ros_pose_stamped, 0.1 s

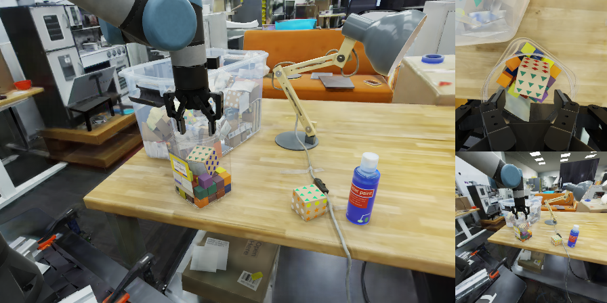R 463 -42 184, -1 0 -100, 35 -94 -1, 64. Camera 4 -464 458, 71 52 -48, 56 -82 -6
pose: {position: {x: 0.4626, y: -0.0424, z: 0.1842}, orientation: {x: -0.984, y: -0.179, z: 0.003, w: 0.003}}
gripper: {position: 0.0642}

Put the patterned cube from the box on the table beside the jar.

pose: {position: {x: 0.4625, y: -0.0422, z: 0.2243}, orientation: {x: -0.984, y: -0.179, z: 0.001, w: 0.002}}
gripper: {position: 0.0643}
